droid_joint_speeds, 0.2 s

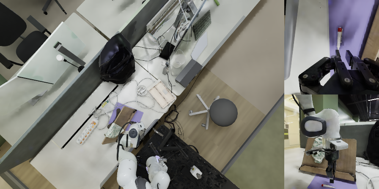R joints 7 25 -25 -146 41 167 19, 388 -199 50, 1 -4 -100, 97 25 0, 22. Camera 484 -412 1295, 4 -5 -100, -77 -64 0

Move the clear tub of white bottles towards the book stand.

[-0.22, 0.04, -0.09, 0.22, -0.03, -0.16, -0.13, 0.75]
